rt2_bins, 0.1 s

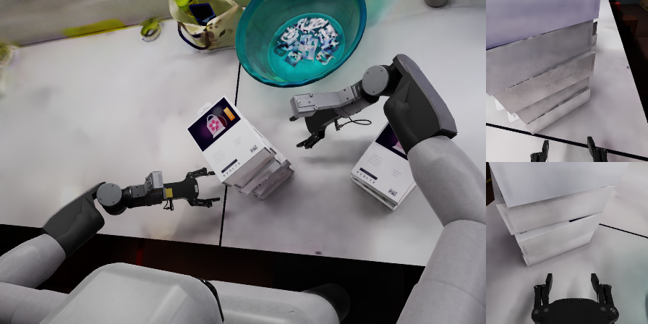R 454 21 49, -19 80 -56, 95 28 9, 65. L 303 251 47, 26 -77 -59, -96 -25 -9, 66. Camera 152 -202 896, 23 39 -89, 10 -92 -38

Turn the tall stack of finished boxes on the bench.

0 125 132 125 127 127 132 23 131 125 126 128 128 128 17
